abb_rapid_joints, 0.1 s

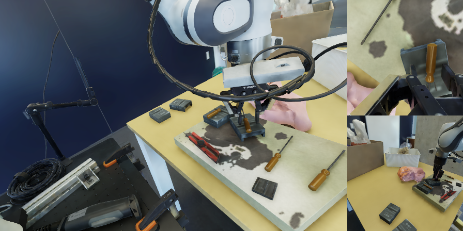R joints -5 37 -6 -104 6 141 -59, 641 -114 91, 1 0 -100, -71 71 -1, 40. Camera 294 -361 377, 39 78 -49, 81 -55 -22
MoveAbsJ [-4.6,36.6,-6.0,-104.1,6.3,141.0,-59.5], vmax, fine, tool0;
g_MoveTo 39.9;

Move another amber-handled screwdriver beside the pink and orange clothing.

MoveAbsJ [-5.0,33.3,-8.3,-105.0,7.7,138.0,-56.0], vmax, fine, tool0;
g_MoveTo 40.4;
